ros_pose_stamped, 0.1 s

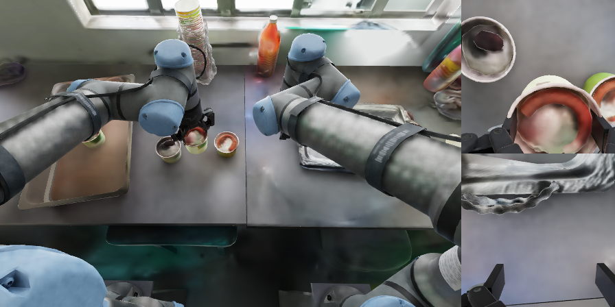R 540 -167 107, 1 -1 -100, -100 10 -1, 87. L 482 121 131, 0 0 -100, 47 -88 0, 69. Camera 76 -3 748, 49 1 -87, 1 -100 -1
right_pose: {position: {x: 0.5396, y: -0.1672, z: 0.1072}, orientation: {x: 0.672, y: -0.740, z: 0.005, w: 0.001}}
right_gripper: {position: 0.0871}
left_pose: {position: {x: 0.4816, y: 0.1213, z: 0.1310}, orientation: {x: 0.970, y: 0.245, z: -0.001, w: 0.001}}
left_gripper: {position: 0.0693}

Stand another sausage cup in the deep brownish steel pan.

right_pose: {position: {x: 0.5297, y: -0.0856, z: 0.1062}, orientation: {x: 0.672, y: -0.740, z: 0.004, w: 0.002}}
right_gripper: {position: 0.0876}
left_pose: {position: {x: 0.4770, y: 0.2023, z: 0.1307}, orientation: {x: 0.977, y: 0.212, z: -0.001, w: 0.001}}
left_gripper: {position: 0.0688}
